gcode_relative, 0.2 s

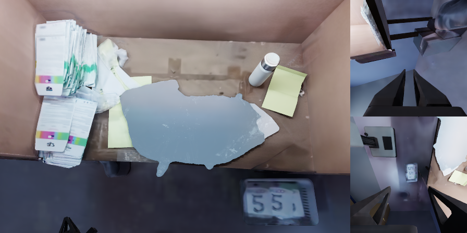R 500 -184 417, 0 2 -100, 100 1 0, 89. L 439 523 -75, 84 47 -29, -31 -4 -95, 18. Base. Camera 696 52 903, 24 5 -97, 9 -100 -3

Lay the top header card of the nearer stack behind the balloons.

T1 G91 G1 X2.4 Y5.7 Z14.1 A0.1 B-0.8 C0.4 S89.5
T2 G91 G1 X12.8 Y20.0 Z59.4 A1.1 B-4.1 C-2.2 S18.6
